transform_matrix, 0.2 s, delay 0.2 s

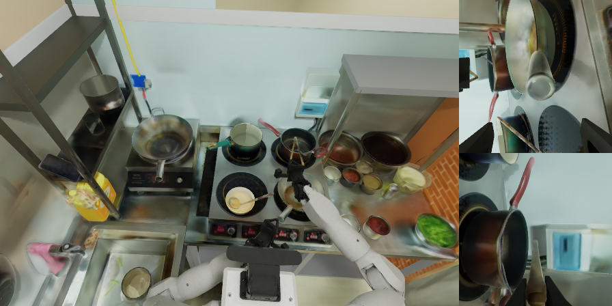R 745 -198 224, 97 14 -22, 23 -6 97, 14. L 426 -110 154, 74 -54 -40, -38 15 -91, 65. Camera -42 76 1209, 64 3 -77, 7 -100 2
right matrix: -0.120 0.225 0.967 0.745 0.989 -0.057 0.137 -0.198 0.086 0.973 -0.216 0.224; gripper: 0.014
left matrix: -0.550 -0.379 0.744 0.426 -0.830 0.148 -0.538 -0.110 0.094 -0.913 -0.396 0.154; gripper: 0.065

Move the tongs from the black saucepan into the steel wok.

right matrix: -0.267 0.285 0.921 0.630 0.961 0.010 0.276 -0.213 0.069 0.959 -0.276 0.206; gripper: 0.000
left gripper: 0.066
